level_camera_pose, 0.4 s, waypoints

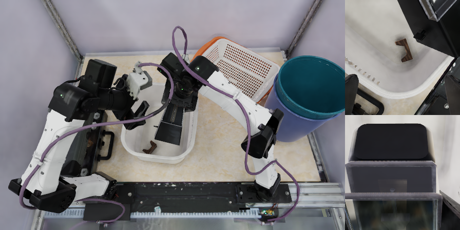R -16 708 429, -17 92 35, 95 25 -19, 63. L -139 631 364, 57 74 36, 55 -2 -84, 82. Camera 968, -3 88 48, 100 4 0
R496677357483592535595525481063 L465658341557574536555498416082

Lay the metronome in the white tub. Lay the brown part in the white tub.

R490688363492590542598515487023 L465649338565566538551499414087
